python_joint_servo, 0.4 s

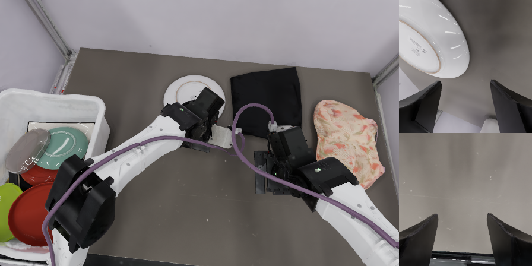R joints 25 91 69 -48 8 18, 299 -173 110, 35 3 -94, 11 -99 1, 69. L joints -34 129 106 -44 -11 67, 464 71 68, 42 -6 -91, -89 14 -42, 70. Camera 124 4 770, 41 4 -91, 10 -99 1
right.servo_j([0.439, 1.585, 1.198, -0.829, 0.138, 0.308])
right.gripper.move(0.069)
left.servo_j([-0.599, 2.247, 1.845, -0.762, -0.185, 1.170])
left.gripper.move(0.070)

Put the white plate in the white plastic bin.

right.gripper.move(0.068)
left.servo_j([-0.568, 2.334, 1.982, -0.818, -0.173, 1.203])
